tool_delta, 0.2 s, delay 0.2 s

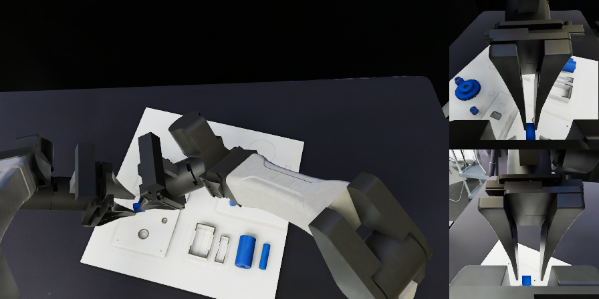R -148 732 294, -87 46 -15, -18 -1 98, 9. L -180 735 294, 87 47 16, 16 3 -99, 30. Camera 820, 0 87 49, 100 0 0

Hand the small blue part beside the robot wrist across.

R500500500500500500491 L498504505499501496499
